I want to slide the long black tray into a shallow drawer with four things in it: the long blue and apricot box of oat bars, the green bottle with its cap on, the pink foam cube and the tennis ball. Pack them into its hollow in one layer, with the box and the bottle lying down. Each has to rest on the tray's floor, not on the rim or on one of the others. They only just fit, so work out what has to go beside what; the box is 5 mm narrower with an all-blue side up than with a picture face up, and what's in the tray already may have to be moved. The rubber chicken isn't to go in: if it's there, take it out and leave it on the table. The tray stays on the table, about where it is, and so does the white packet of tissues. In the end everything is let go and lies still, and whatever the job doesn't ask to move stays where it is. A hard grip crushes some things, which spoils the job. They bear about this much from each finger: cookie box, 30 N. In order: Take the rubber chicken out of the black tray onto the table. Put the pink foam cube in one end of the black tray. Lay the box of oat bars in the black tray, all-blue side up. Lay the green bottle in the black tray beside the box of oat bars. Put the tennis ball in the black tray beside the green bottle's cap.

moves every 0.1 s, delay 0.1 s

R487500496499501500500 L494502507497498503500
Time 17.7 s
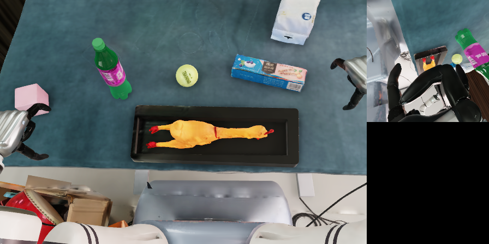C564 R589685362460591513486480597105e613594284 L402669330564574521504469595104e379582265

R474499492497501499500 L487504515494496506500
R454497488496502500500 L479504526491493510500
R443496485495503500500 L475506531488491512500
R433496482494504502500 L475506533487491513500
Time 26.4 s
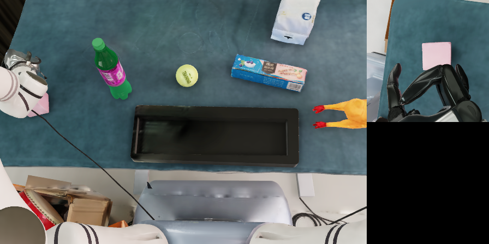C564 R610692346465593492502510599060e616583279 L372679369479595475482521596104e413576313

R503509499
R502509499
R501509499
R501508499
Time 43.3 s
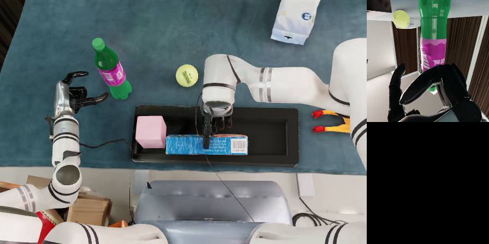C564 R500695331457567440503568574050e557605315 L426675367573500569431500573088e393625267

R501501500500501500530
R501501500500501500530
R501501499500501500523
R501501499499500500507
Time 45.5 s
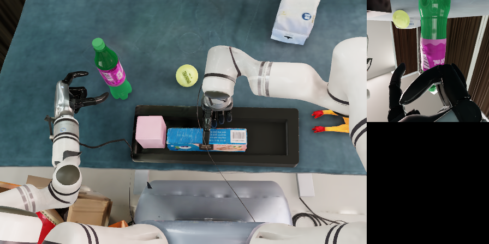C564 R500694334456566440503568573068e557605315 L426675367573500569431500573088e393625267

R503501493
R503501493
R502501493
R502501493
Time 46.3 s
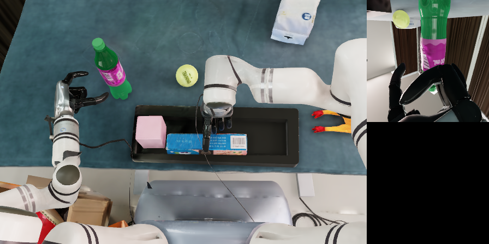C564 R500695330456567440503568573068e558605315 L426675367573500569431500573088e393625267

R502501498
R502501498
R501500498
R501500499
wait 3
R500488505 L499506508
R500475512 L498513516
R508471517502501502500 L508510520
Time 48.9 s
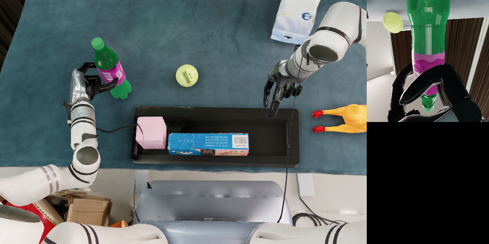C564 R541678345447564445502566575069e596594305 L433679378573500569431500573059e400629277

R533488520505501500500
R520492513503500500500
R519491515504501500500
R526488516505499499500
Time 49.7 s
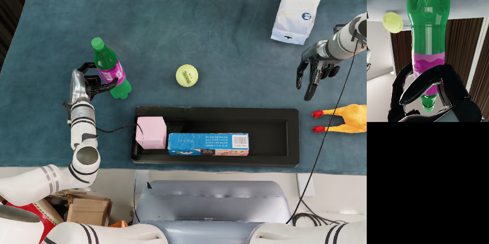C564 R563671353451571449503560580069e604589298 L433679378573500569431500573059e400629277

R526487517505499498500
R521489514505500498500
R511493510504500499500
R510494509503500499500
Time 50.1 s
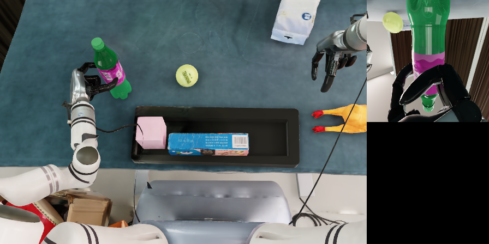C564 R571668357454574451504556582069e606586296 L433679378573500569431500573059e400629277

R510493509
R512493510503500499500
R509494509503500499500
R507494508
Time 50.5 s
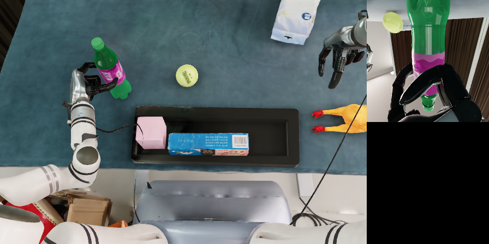C564 R575666358456576452504555583069e607586295 L433679378573500569431500573059e400629277

R507495508503500500500
R507495508
R507495507502500499500
R506495507
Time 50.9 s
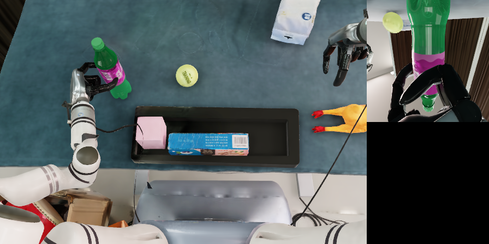C564 R578665359457576452504554584069e607585294 L433679378573500569431500573059e400629277

R504496506
R502497506
R501497505
R500497505
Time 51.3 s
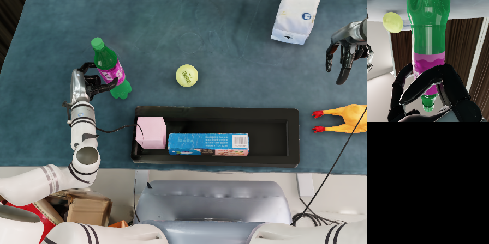C564 R579665359457577452504554584069e607585294 L433679378573500569431500573059e400629277

R500497505
R500497505
R501498503
R500499502
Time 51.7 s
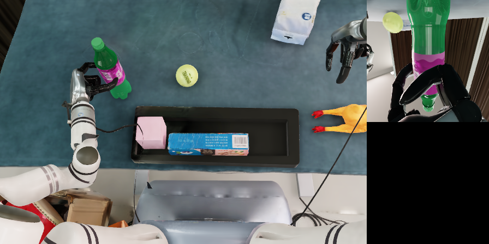C564 R579665360457577453504554584069e607585294 L433679378573500569431500573059e400629277

hold
hold
hold
L503488498499501501490
L506477497497502502490
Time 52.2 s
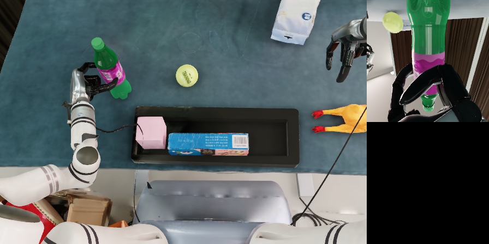C564 R579664360457577453504553585069e607585294 L435678378574501568432500574059e399627278

L515473494491505506490
L525474489486508509490
L538476487488510512490
L543481485491510517490
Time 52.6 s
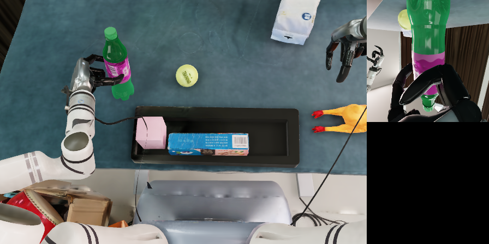C564 R579664360457577453504553585069e607585294 L444667373578523557441501581059e397620286

L551487484495509519490
L555491484498508520490
L558493483499508521490
L558492483500508522490
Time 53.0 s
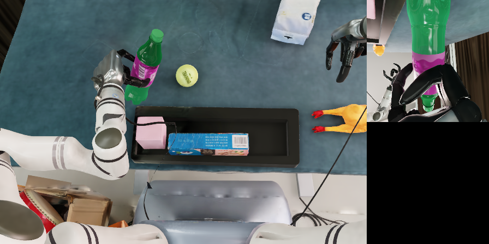C564 R579664360457577453504553585069e607585294 L466662366574550546454487588059e414619301

L554492482497508521490
L551491482494507520490
L539490485489507517490
L530491485484507515490
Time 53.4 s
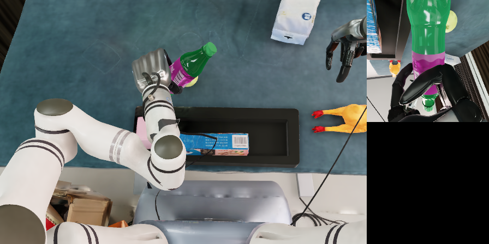C564 R579664360457577453504553585069e607585294 L486659358559574532471483594059e438618312

L516491489482506512490
L510492490480507510490
L506492492480507510490
L507493492481508509490
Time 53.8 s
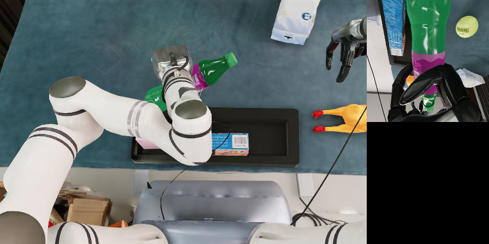C564 R579664360457577453504553585069e607585294 L490656353544590504483505598059e448609316

L509499492482509510490e511469509
L511505491483510511490e515471507
L516520489485512514490
L521534488487513515490
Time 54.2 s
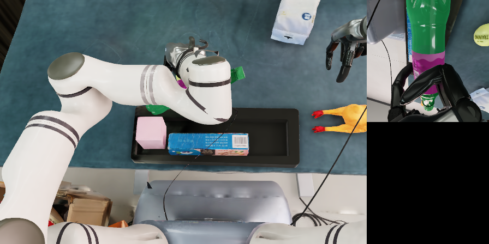C564 R579664360457577453504553585069e607585294 L495661349520594474496528596059e457601317

L523544488491513513490
L522546490495511511490
L517537492498508509490
L513526495499506506490
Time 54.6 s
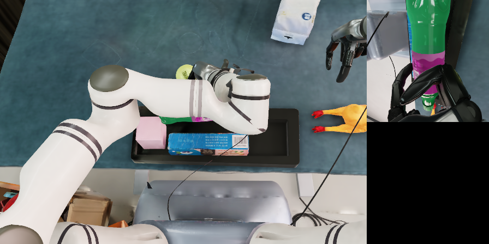C564 R579664360457577453504553585069e607585294 L503677344501594466504534594059e467604313

L506512499500503503490e511497496
L502503500e504493500
hold
hold
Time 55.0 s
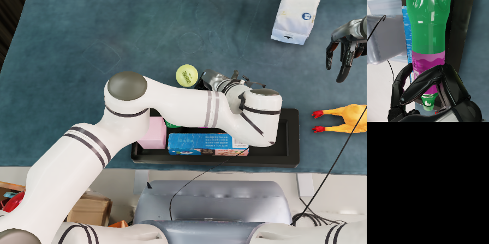C564 R579664360457577453504553585069e607585294 L503679344499594466505534594059e471605311

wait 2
L500511502
L499520503
L499522502
L499517501
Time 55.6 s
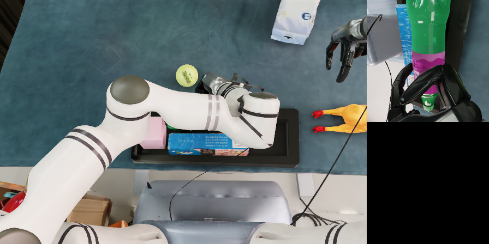C564 R579664360457577453504553585069e607585294 L504685345499594466505534594059e472606310

L499514500e504498499
L499512500e504495500
L499508501
L499507501
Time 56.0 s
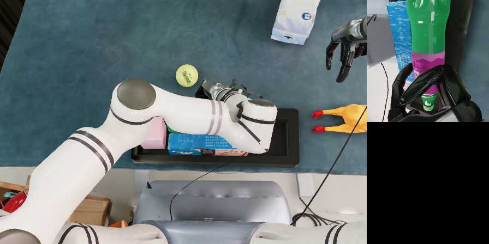C564 R579664360457577453504553585070e607585294 L503689345499594466505534594059e473607310

L500507499
L500506498
L499505498e504495500
L499506497e504494500
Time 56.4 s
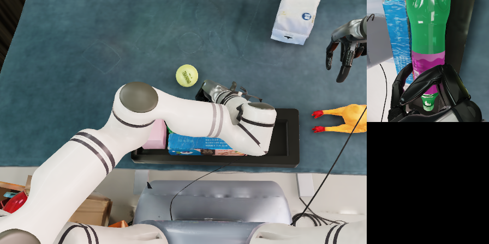C564 R579664360457577453504553585070e607585294 L503692344499594466505534594059e473607309

L499503499
hold
hold
L500500499500500500514
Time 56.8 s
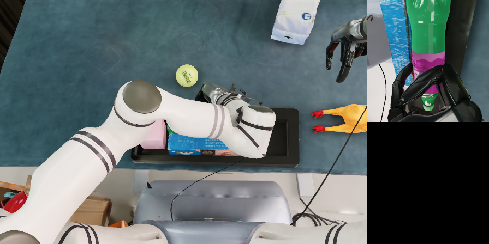C564 R579664360457577453504553585070e607585294 L503693344499594466505534594058e474606309

L500500499500500500513
L500501500500500500510
hold
hold
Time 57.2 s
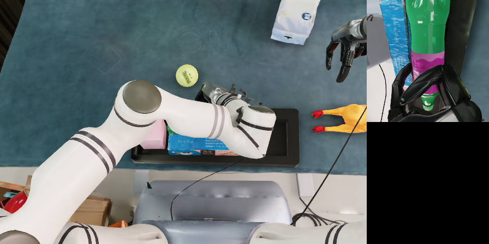C564 R579664360457577453504553585070e607585294 L503693344499594466505534594060e474606309

hold
L500500500500500500514
L500500500500500500514
L500500500500500500508
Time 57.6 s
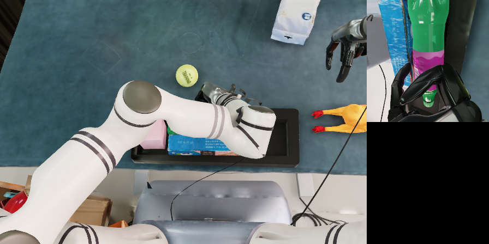C564 R579664360457577453504553585070e607585294 L503693344499594466505534594070e474606309

hold
hold
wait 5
L499488506500501500500
L498475511501502500500
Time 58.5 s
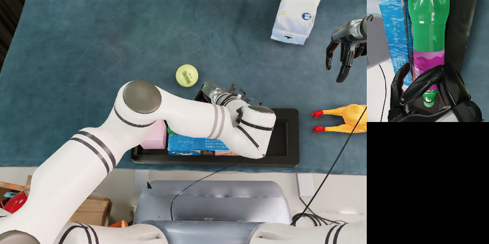C564 R579664360457577453504553585070e607585294 L503691344498594466507535594071e472605311

L488474532507508499509
L480482547511515499509
L473489558513518499513
L472493561514520497511
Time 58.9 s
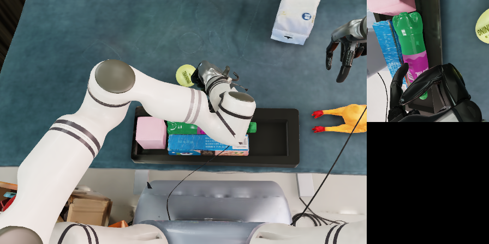C564 R579664360457577453504553585070e607585294 L498683362496598479525521594081e459600316

L472496558514520496512
L473496553513519496509
L480497539509515497508
L485498528506510498506
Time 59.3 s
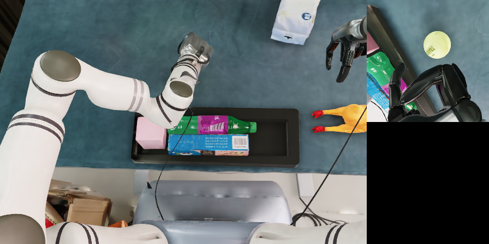C564 R579664360457577453504553585070e607585294 L489682384499600497549503587091e441599319

L494500514503505499500
L496500504
hold
hold
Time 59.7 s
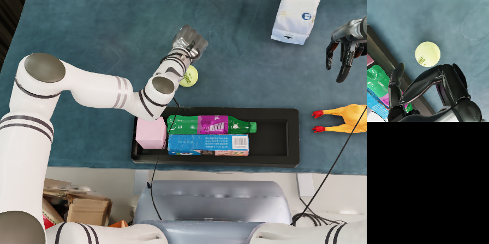C564 R579664360457577453504553585070e607585294 L488682387500600500553500585093e436601319

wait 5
L499510501
L499520501
L500516498
L501513499
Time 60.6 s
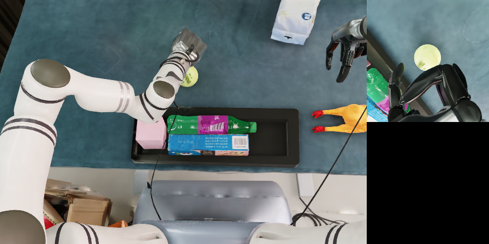C564 R579664360457577453504553585070e607585294 L487687387500600499553500585093e437604318

L500514501
L501517499
L502513499
L501508499
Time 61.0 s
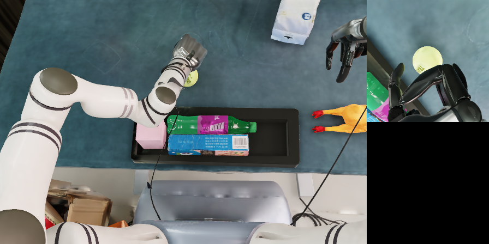C564 R579664360457577453504553585070e607585294 L487692387500600500553500585093e438608317

L501507499
L500507500
L500507499
L501507499
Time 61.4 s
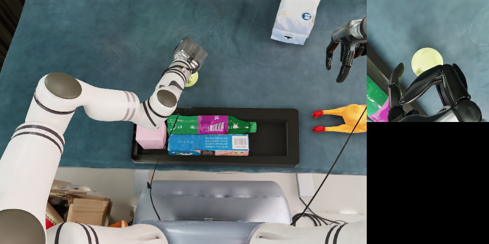C564 R579664360457577453504553585070e607585294 L487694387500600500553500585093e439610316

L501508499
L501507499
L500503499500500500460
L501501500500500500460
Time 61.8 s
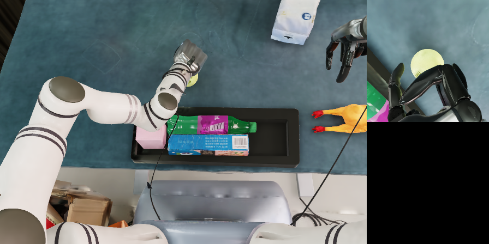C564 R579664360457577453504553585070e607585294 L487696387500600500553500585074e439611316

L501501500500500500460
L501500500500500500460
L501500499500501500460
L501500499500501500460
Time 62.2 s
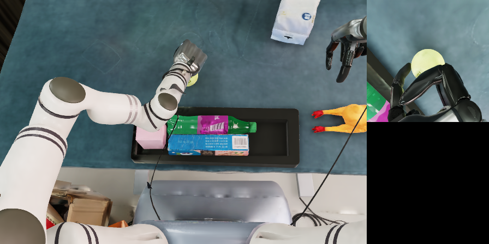C564 R579664360457577453504553585070e607585294 L487696387500600500553500585065e439611316

hold
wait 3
L502490497498500500490
L505479494497500501490
L518472483493501502490
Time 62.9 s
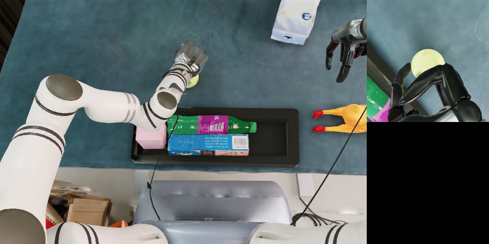C564 R579664360457577453504553585070e607585294 L488692384498600496554505584065e441604318

L529474470488503504490
L538475462486504504490
L538475460486503505490
L541474461489505502490
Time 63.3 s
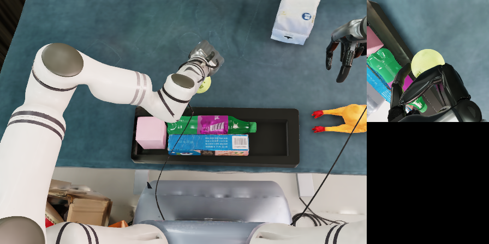C564 R579664360457577453504553585070e607585294 L500683371489597480557523579065e446592320

L543473462492506498490
L541472467498509492490
L542472471503512486490
L540479475506513484490
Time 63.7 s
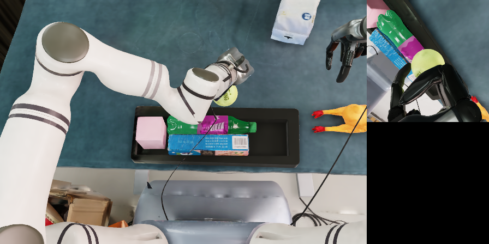C564 R579664360457577453504553585070e607585294 L519671354499597476572517568065e449587320

L540486477506514482490
L541506473503514485490
L542521469500513489490e505535496
L537530469497511493490e514532495
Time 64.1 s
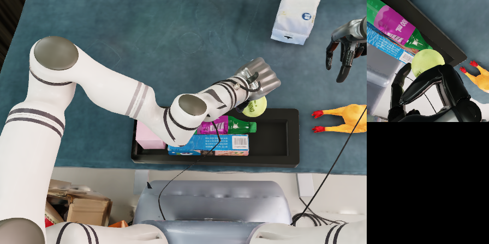C564 R579664360457577453504553585070e607585294 L535675341514596476585501553065e447597319

L529533475497508497490
L520527482498505498490
L515519485499504499490
L507508495
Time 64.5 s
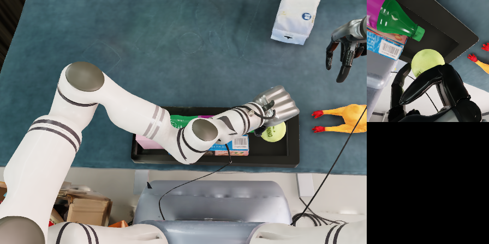C564 R579664360457577453504553585070e607585294 L542685334515595472588500547064e451605317

L503502499
L502499500
L502499500
L502499499
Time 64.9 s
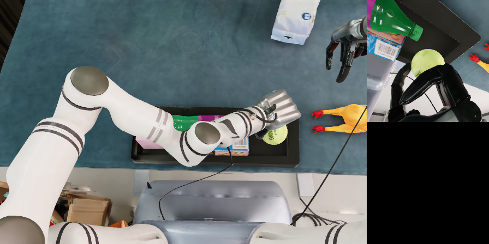C564 R579664360457577453504553585070e607585294 L543685334514595473588500547064e452607317

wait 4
L500507500
L500512500
L498515500
L498512500
L498508500
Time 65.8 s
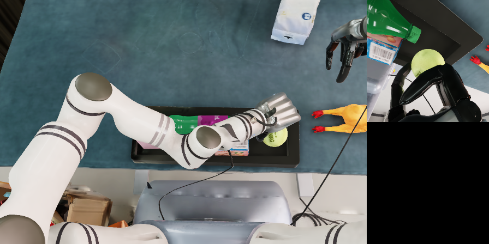C564 R579664360457577453504553585070e607585294 L543690334515595473588500547064e452610315

L499507500
L499507500
L499508499e503499500
L499508500e503498501
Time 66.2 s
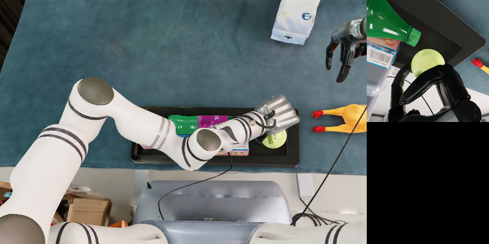C564 R579664360457577453504553585070e607585294 L543692334516595472588500548064e453611315

L499507501
L499505500
L499503499
L498502500
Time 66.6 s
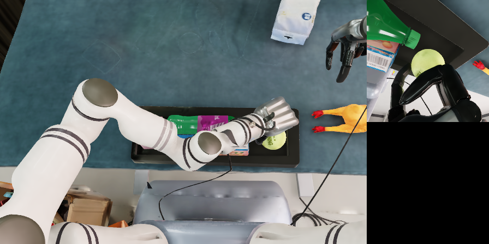C564 R579664360457577453504553585070e607585294 L543694334515595473588500547064e454611315

L498501501499500500530
L499501500499500500530
L499501501500500500524
L499501501500500500505
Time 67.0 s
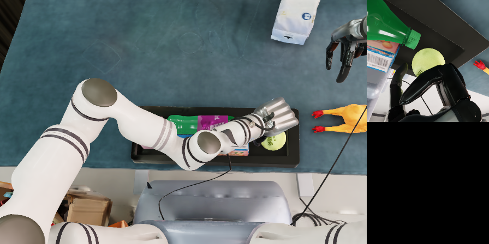C564 R579664361457577453504553585070e607585294 L543694334515595472588500547082e453612315

hold
hold
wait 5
L498488502
L497476505
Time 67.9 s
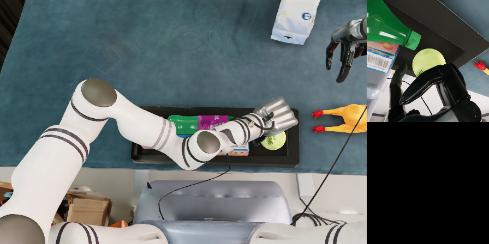C564 R579664361457577453504553585070e607585294 L542693334514595472589500546082e452609316

L492462514
L488453518
L471462523502496500500
L456475524503494501500
